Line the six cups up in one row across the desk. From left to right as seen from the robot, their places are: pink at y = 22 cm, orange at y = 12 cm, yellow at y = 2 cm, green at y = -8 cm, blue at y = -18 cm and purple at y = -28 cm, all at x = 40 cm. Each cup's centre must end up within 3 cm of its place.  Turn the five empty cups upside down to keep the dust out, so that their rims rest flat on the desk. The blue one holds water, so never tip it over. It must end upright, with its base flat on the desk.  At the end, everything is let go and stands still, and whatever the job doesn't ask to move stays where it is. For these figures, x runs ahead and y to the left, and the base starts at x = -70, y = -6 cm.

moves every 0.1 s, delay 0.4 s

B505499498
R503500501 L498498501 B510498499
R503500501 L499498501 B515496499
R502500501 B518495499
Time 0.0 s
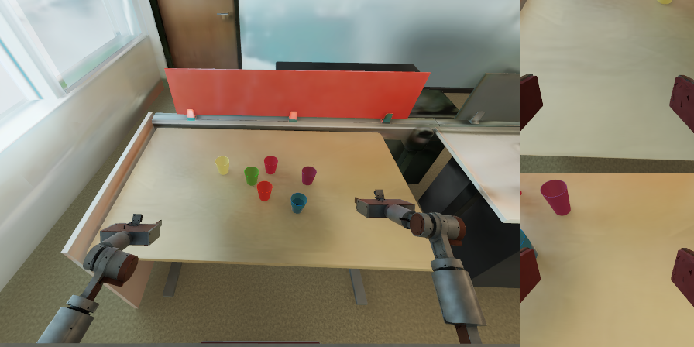C547 R603689397498566575600501502084e612652259 L396700376498566575600502500084e393655238 E500547

B520494500
B520494500
B520494500
B520494500
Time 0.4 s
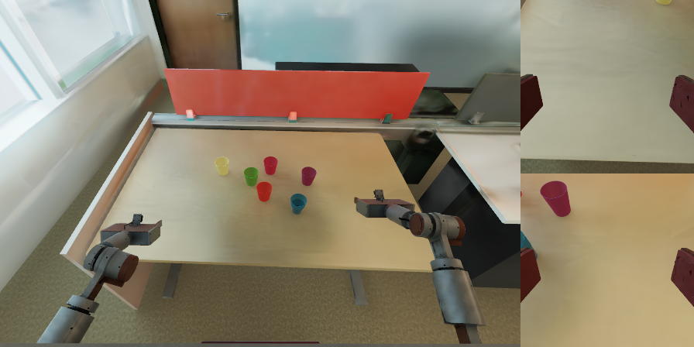C547 R603691392498566575600502501084e612655254 L396703373499566575600502500084e392657235 E500547

B520494499
B520494500
B520494500
B520494500
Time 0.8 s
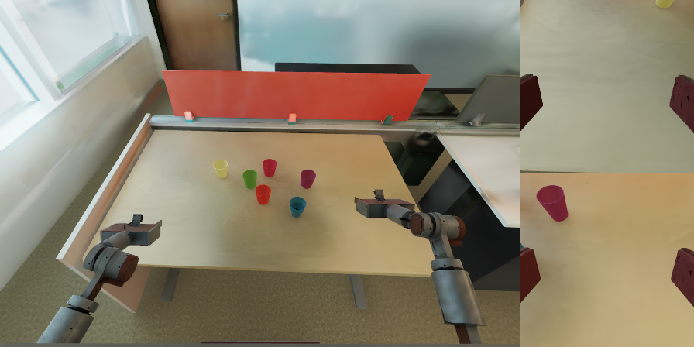C547 R603690394498566575600501501084e611654256 L396702376499566575600502500084e391656237 E500547

B520494500
B520494500
B520494500
B520494500
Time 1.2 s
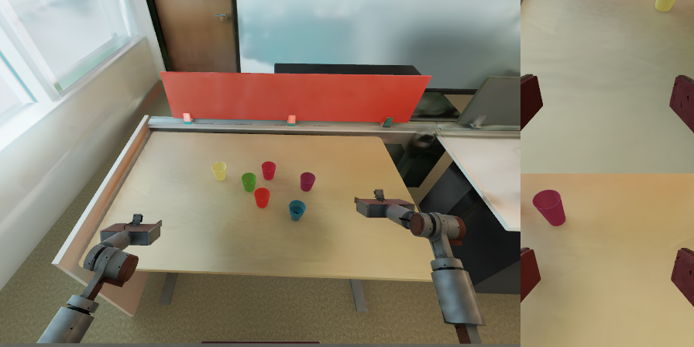C547 R606693395499566575600501500084e612656257 L399705379500566575600502498084e393659240 E500547

B520494500
B520494500
B520494500
B520494500
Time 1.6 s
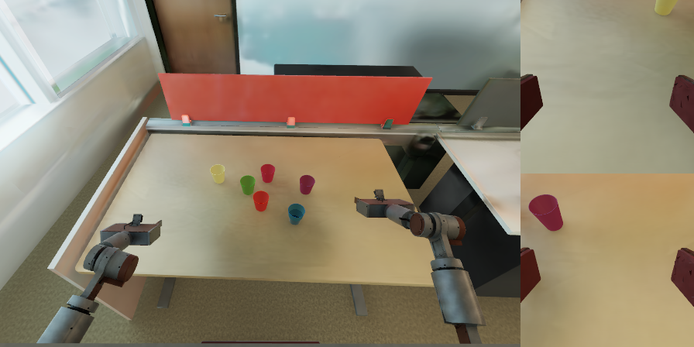C546 R602689394500566575600501499084e607652256 L394700378500566575600502498084e388655240 E500547

B520494500
B520494500
B520494500
B520494500
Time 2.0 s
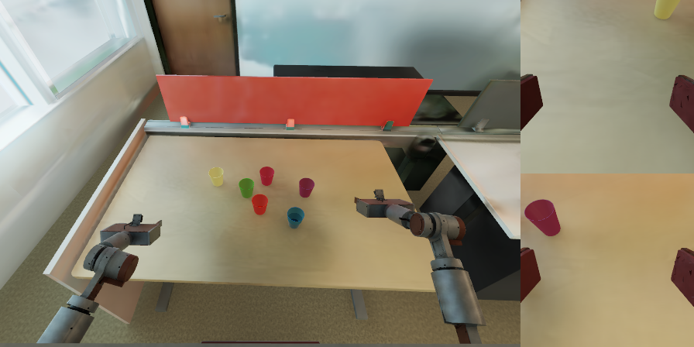C547 R603688396499566575600501500084e609651257 L395699378500566575600502499084e390654240 E500547

B520494500
B520494500
B520494500
B520494500
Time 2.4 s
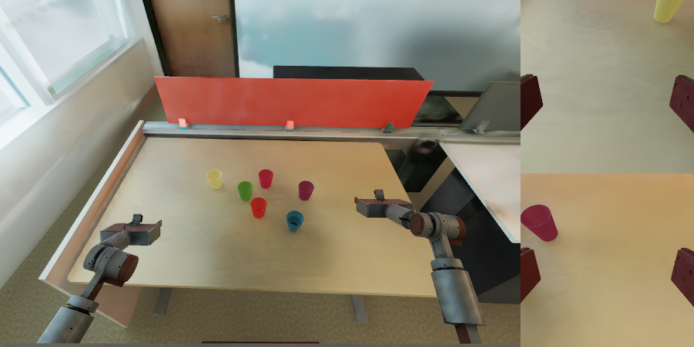C547 R607691389499566575600501500084e613654251 L399702373500566575600502498084e393657235 E500547

B520494500
B520494500
B520494500
B520494500
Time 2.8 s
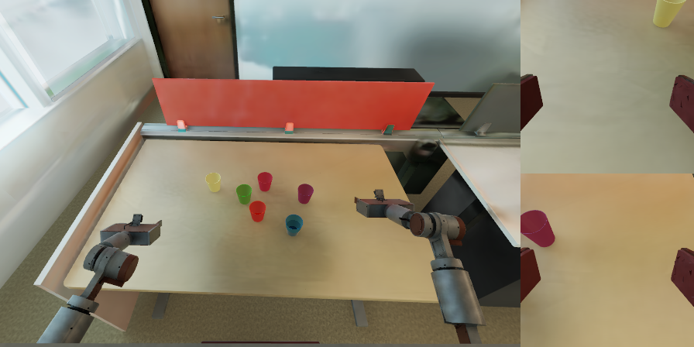C547 R601688395498566575600501501084e609652257 L394700376499566575600502500084e390654238 E500547

B520494500
B520494500
B520494500
B520494500
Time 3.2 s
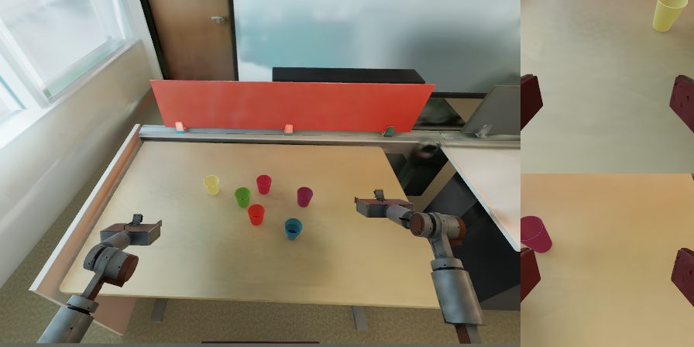C547 R606693392499566575600501500084e612656254 L398704375500566575600502498084e392658237 E500547

B521494500
B521494500
B521494500
B520494500
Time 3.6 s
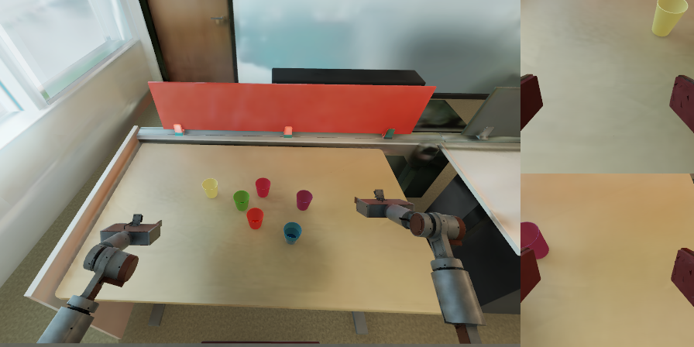C547 R603689393499566575600501500084e610653255 L396701376500566575600502499084e390655237 E500547

B520494500
B520494500
B520494500
B520494500
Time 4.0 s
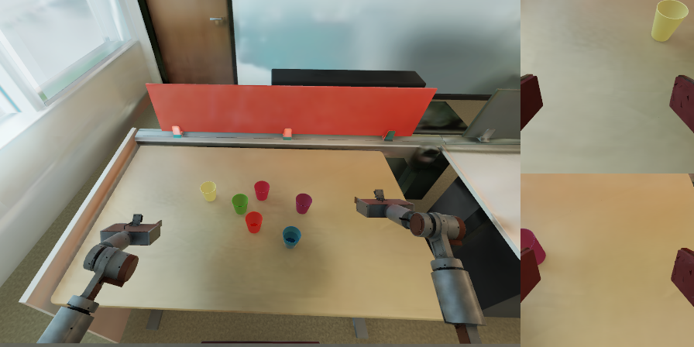C547 R599694396499566575600501501084e606658258 L391706378499566575600502499084e387660239 E500547

B520494500
B520494500
B520494500
B520494499
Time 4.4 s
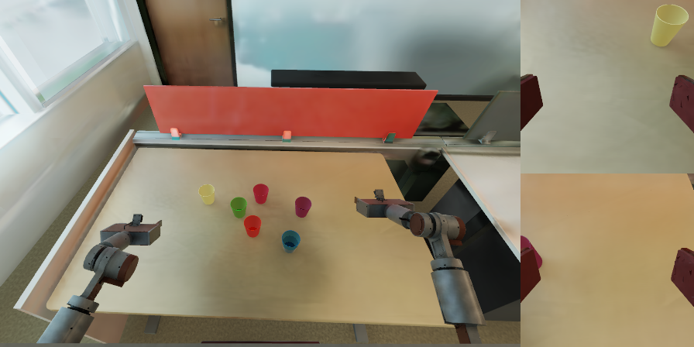C547 R602690396499566575600501500084e609653258 L394701379500566575600502499084e389656241 E500547

B520494500
B520494500
B520494500
B520494500
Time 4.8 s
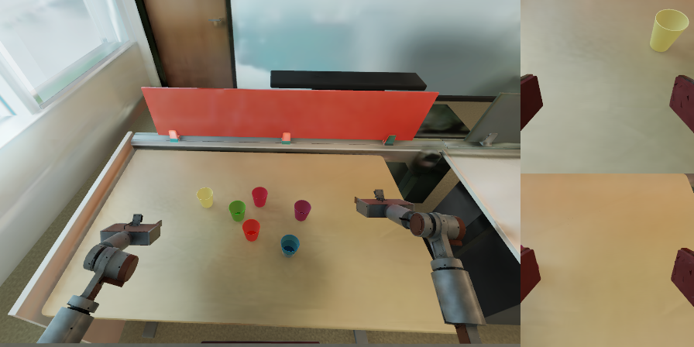C546 R606688398498566575600501502084e615651260 L399699378498566575600502500084e395654240 E500547

B520494500
B520494500
B520494500
B520494500
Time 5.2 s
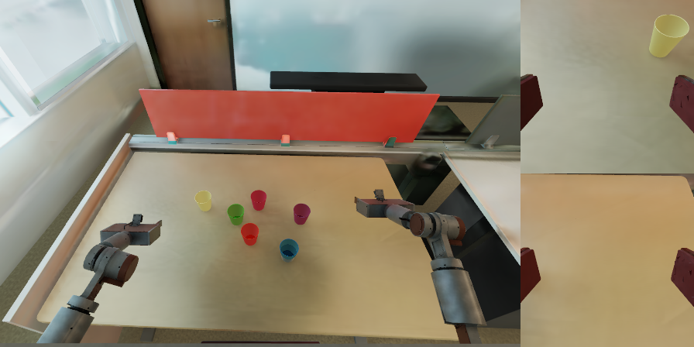C548 R601692392499566575600501500084e608655254 L394703374499566575600502499084e389658236 E500547

B520494500
B520494500
B520494500
B520494500
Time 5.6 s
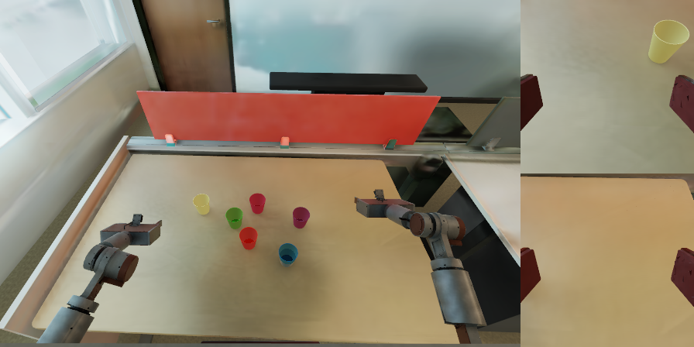C547 R605692393499566575600501500084e612655255 L398704376500566575600502499084e392658238 E500547

B520494500
B520494500
B520494500
B520494499
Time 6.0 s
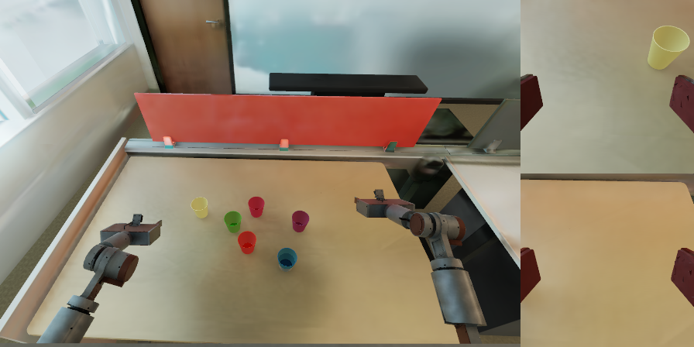C547 R605692394499566575600501501084e612655256 L397703376499566575600502499084e393658237 E500547

B520494500
B520494500
B520494500
B520494500
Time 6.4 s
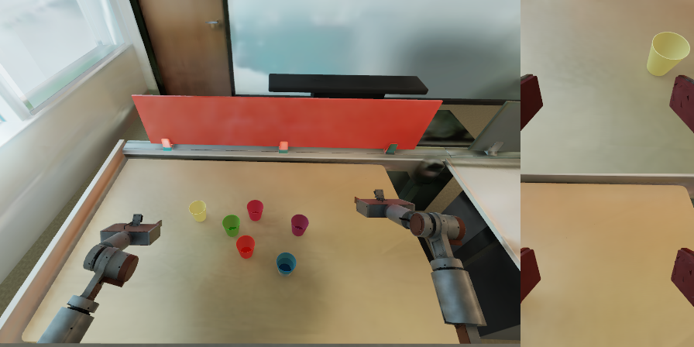C548 R602696395499566575600501500084e609659256 L395708377500566575600502499084e389662239 E500547

B520494500
B520494500
B520494500
B520494500
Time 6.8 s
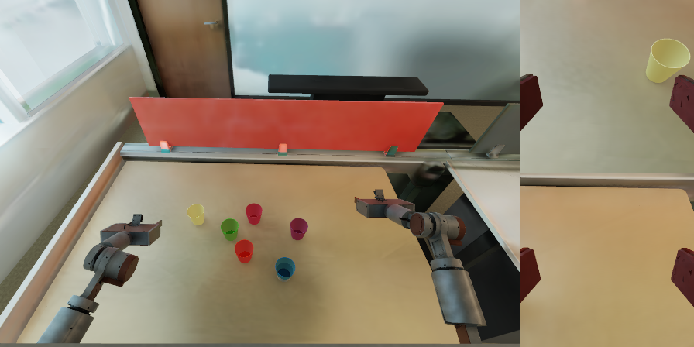C547 R603690395498566575600501501084e612653257 L396701375499566575600502500084e392656237 E500547

B520494500
B520494500
B521494500
B521494500
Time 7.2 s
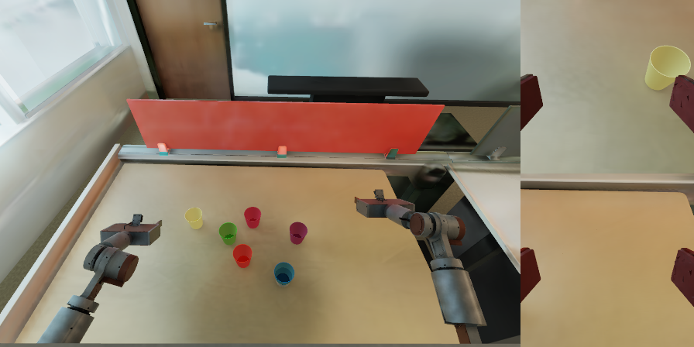C547 R604689399498566575600501501084e611652260 L396701380499566575600502499084e392655242 E500547

B521494500
B520494500
B520494500
B520494500
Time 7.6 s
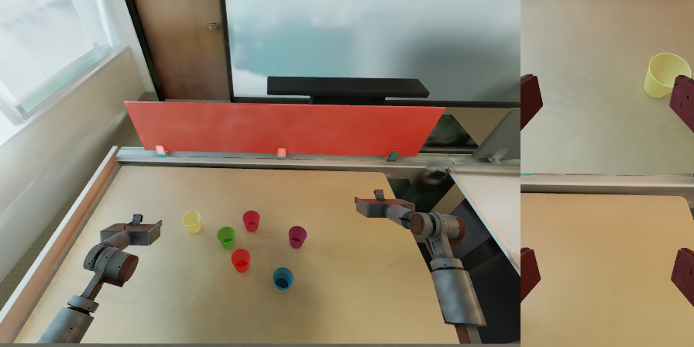C547 R604690394498566575600501501084e612654256 L396702375499566575600502500084e393656237 E500547

B520494500
B515495500
B510496500
B506498500
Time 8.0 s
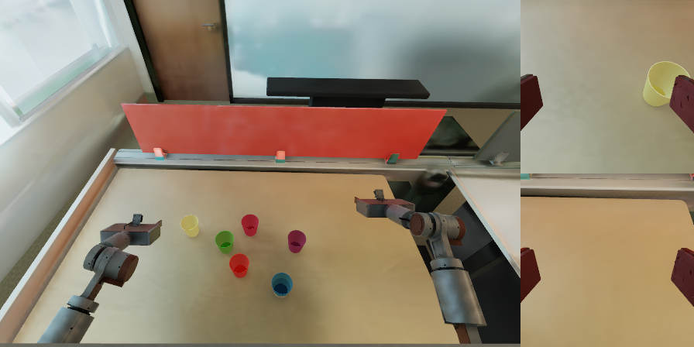C547 R602693393499566575600501500084e609656255 L395705376499566575600502499084e390659237 E500547

hold
hold
hold
hold
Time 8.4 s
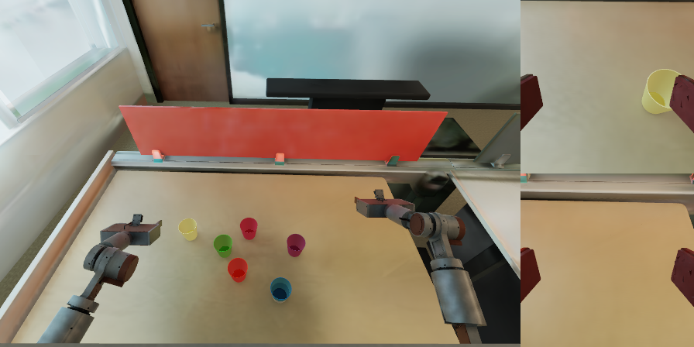C547 R602691392496566575600501504084e614654254 L396702367497566575600502502084e395657229 E500547

R493499499 L505497499499500497500
R486499498500499500500 L510494498499499495500
R468498497500496500500 L522486497497497487500
R454497496499494500500 L532481495495496480500
R443496495499492500500 L537477495494495475500
R437494495499491499500 L538476495493495471500
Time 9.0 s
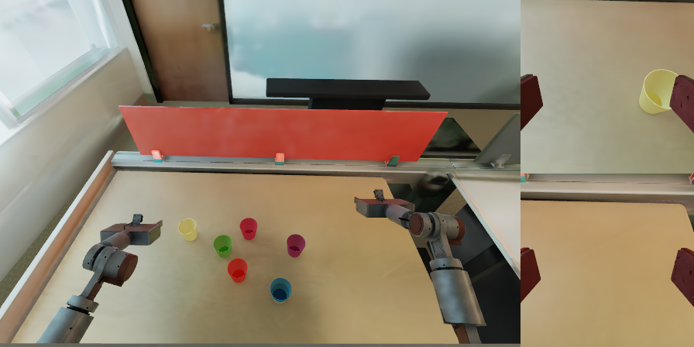C547 R601691392496566575600501504084e613654254 L396702367498567574600500503084e395657229 E500547

R435494495499489499500 L538475495493495469494
R435494495499489500500 L536476496493494469494
R436495495499489500500 L536477495493494469500
R435495495499488500500 L535477495493494469500
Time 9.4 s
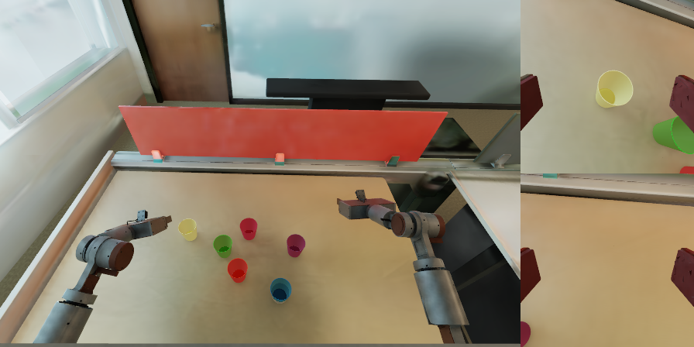C547 R581689389490567574599501513084e606655254 L410694365515570570594469511084e398657232 E500547

R436495495499488499500 L535477495492494469500
R435494495499488499500 L536476495492495469500e509500499
R435494494499488500500 L537475495493495469500e509500495
R435494495499489500500 L537475495493494470500
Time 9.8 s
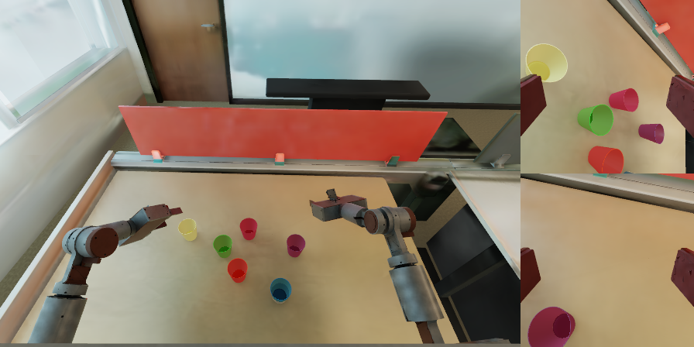C547 R554687386478568570596500529084e596654257 L426684363541563566569432523080e402657235 E500547

R435494495499490500500 L536476495494495473500
R435493495499490500500 L535477495495496477500e513500489
R441493495499491500500 L525484496496497485500e500501490
R446494496499493499500e483488519 L516491497498498492500
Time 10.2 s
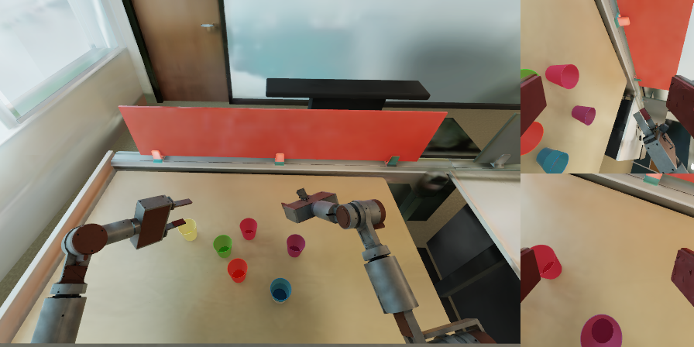C547 R528685383467569565589500545084e587651262 L441673362561546565529411535080e407657234 E500547

R462496497500496499500e492491516 L507495499499499496500
R477496499501497500500 L502499499e484501498
R489498499 Le482501498
hold
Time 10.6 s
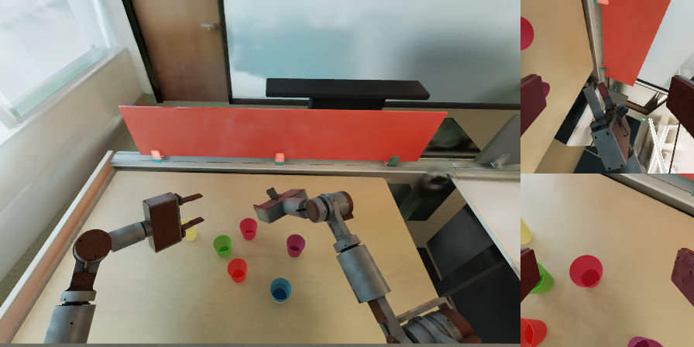C547 R502683380459570558582501557084e577647268 L453665360568531566501409542080e412657231 E500547

hold
hold
hold
R500507500e499507501 L500507500e499507500
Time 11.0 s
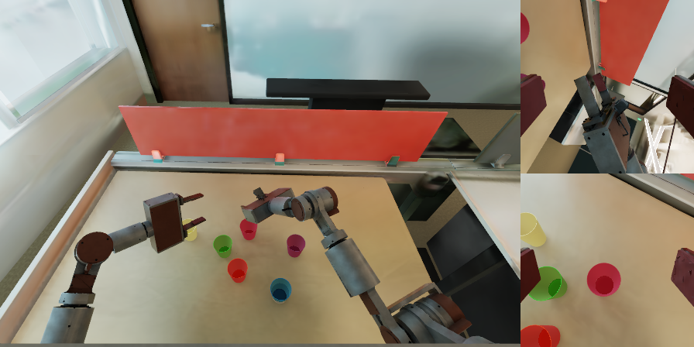C547 R494682379458571557580500560084e574645272 L454665360569530566499410543080e409657230 E500547

R500514500e500514501 L500514500e499514500
R500518500e500517501 L501518500e499518500
R500518500e499517501 L500518500e500518500
R500518500e499518500 L500518500e500518500
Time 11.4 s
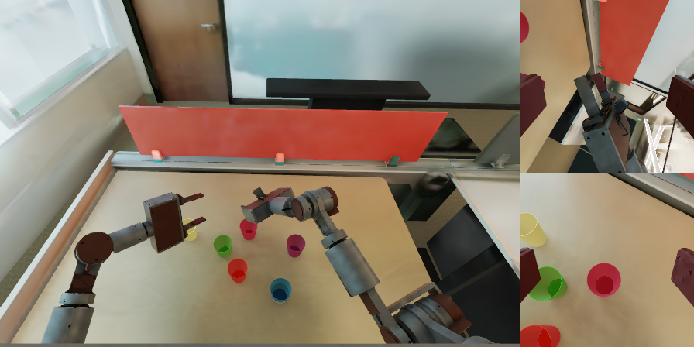C547 R494683379458570557580500560084e574646272 L454665360569530566498409542080e409658230 E500547

R500519500e499518500 L500518500e500518500
R500519500e500518501 L500518500e500518500
R500518500e500518501 L500518500e500518500
R500518500e500518501 L500518500e500518500
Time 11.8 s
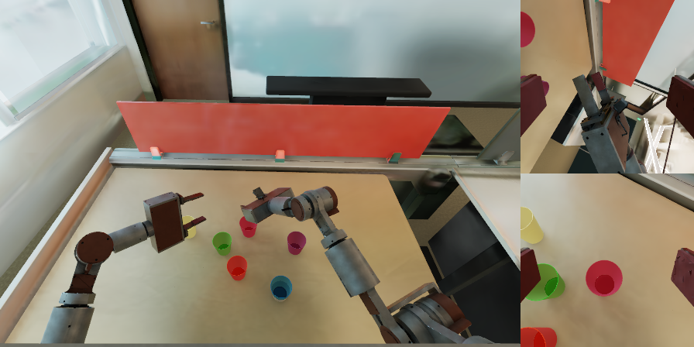C547 R496685386458570558581500558084e575648277 L457667368570530565499409542080e409660238 E500547

R500518500e499518501 L500518500e499518500
R501518500e499518500 L500518500e499518500
R501518500e500518501 L500518500e500518500
R500518500e500518501 L500518500e500518500
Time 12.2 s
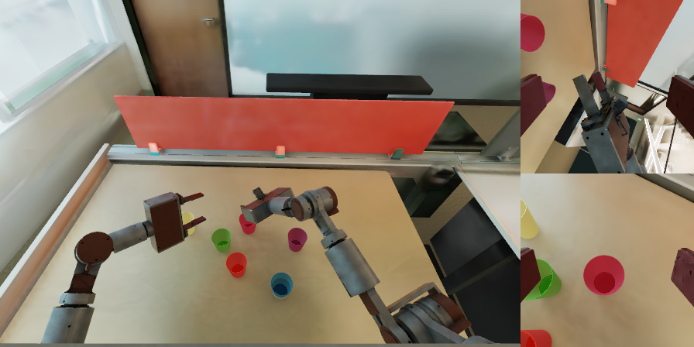C547 R493681386459570558582500557084e570644276 L454663368571530564500409542080e404656240 E500547

R500518500e499518501 L500518500e500518500
R500519500e499518500 L500518500e500518500
R500519500e500517501 L500518500e500518500
R501518500e500517501 L500518500e500518500
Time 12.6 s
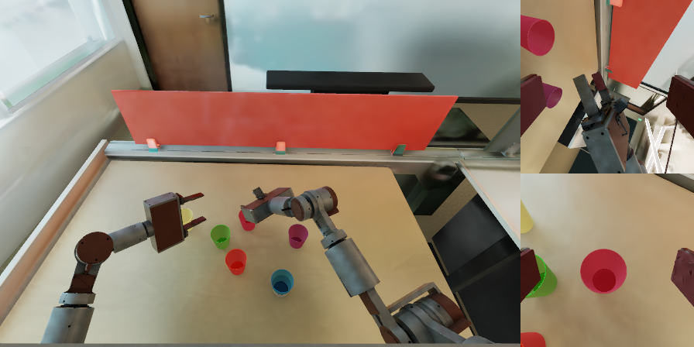C546 R492682387459570558581500558084e570645278 L453664369570530565499409542080e405657240 E500547

R501518500e499518501 L500518500e500518500
R500518500e499518501 L500518500e500518500
R500518500e499518501 L500518500e500518500
R500518500e499518501 L500518500e500518500
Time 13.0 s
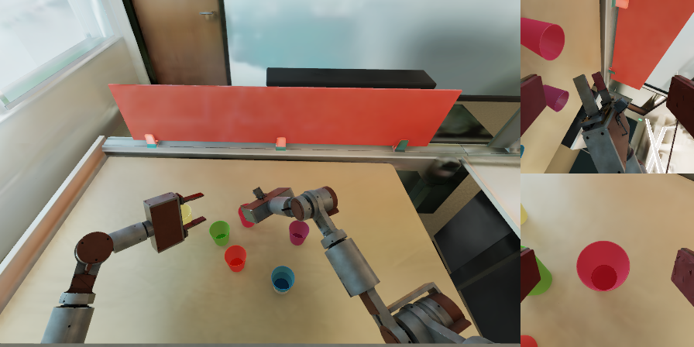C547 R493685383459570558581500558084e571648274 L454667365570530565499409542080e405660236 E500547

R500519500e500518501 L500518500e500518500
R500518500e500518501 L500518500e500518500
R500512500e500512501 L500512500e500512500
R501507500e499506501 L500506500e500506500
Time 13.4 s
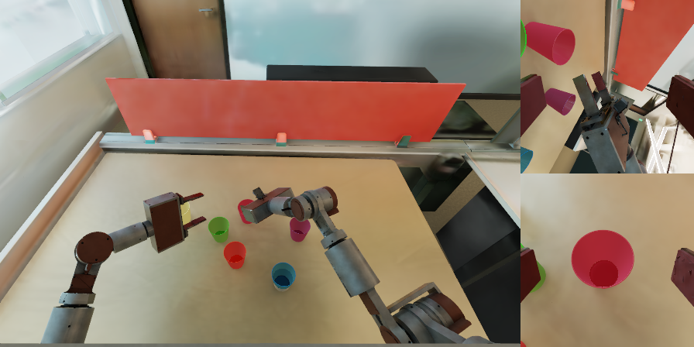C547 R495683385458570558581500559084e574645276 L456665367570530565499409542080e409658237 E500547

R501504500e499503500 L500503500e500504500
R500503500e499504501 L500503500e500504500
R500503500e499505502 L500503500e500505500
R500503500e499506501 L500503500e500506501
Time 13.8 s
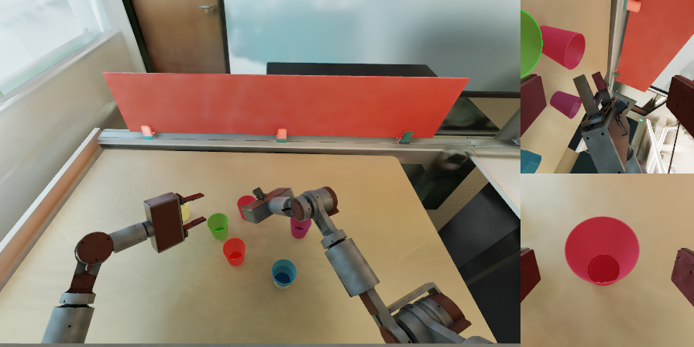C547 R495681383459570558582500558084e573644273 L456663365570530564499410543080e407656236 E500547

R500504500e499504501 L500504500e500505500
R500503500e500503501 L500503500e500504500
R500503500e500504501 L500503500e500505500
R500503500e499505501 L500503500e500506501
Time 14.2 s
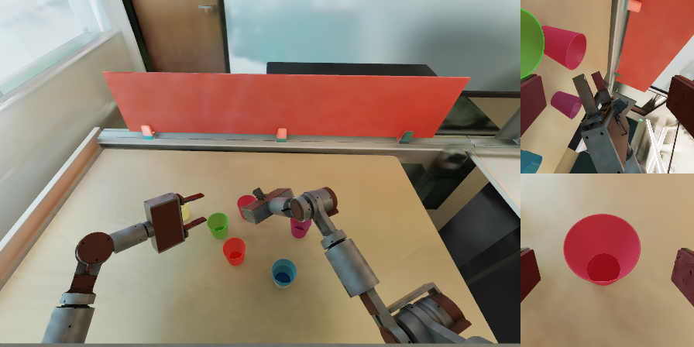C547 R495682383459570558582500558084e573644273 L456664365571530564499410543080e407656236 E500547

R501504500e499504501 L500503500e500505500
R501503500e500503501 L500502500e500504500
R500503500e499504501 L500503500e500505500
R500503500e499505501 L500503500e500506500
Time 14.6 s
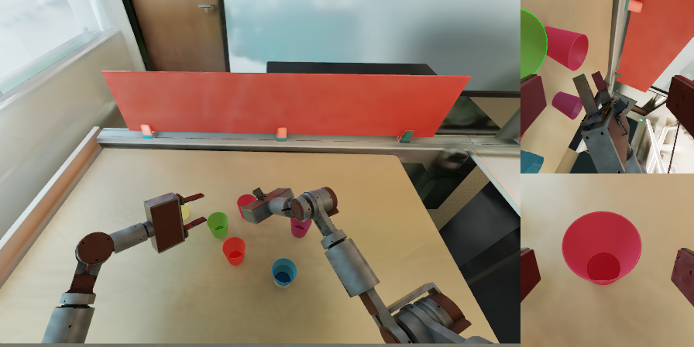C546 R491680388459570558582500558084e569642278 L452662370571530564499410543080e403654242 E500547

R500504500e500504501 L500504500e500504500
R500503500e500503501 L500503500e500503500
R500503500e499504501 L500502500e500504501
R500503500e499505501 L500503500e501505501
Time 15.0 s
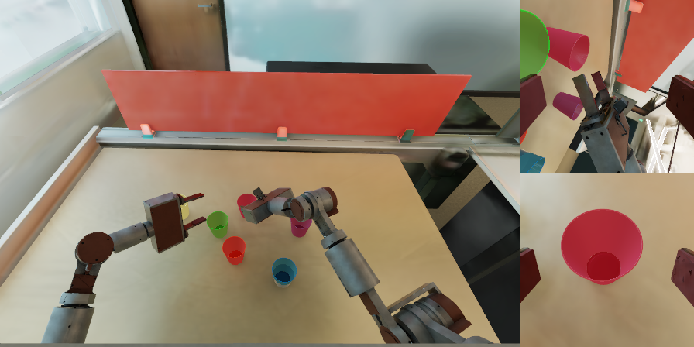C546 R491680388459570558582500558084e569642278 L452662370571530564499410543080e403654242 E500547

R500503500e499506501 L500503500e500506501
R501503500e500503501 L500503500e500504500
Re500501501 Le500502500
Re499501501 Le500502500
